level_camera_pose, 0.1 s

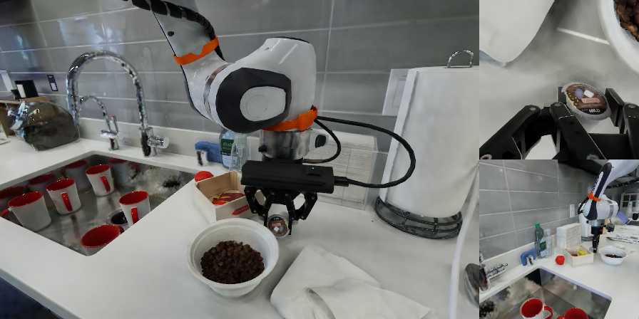R 69 326 394, -2 100 0, -98 -2 21, 43. Camera 353, -1 40 92, 100 3 0
R517582348498600500402498521043

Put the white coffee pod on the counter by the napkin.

R520583349500600500402500521063
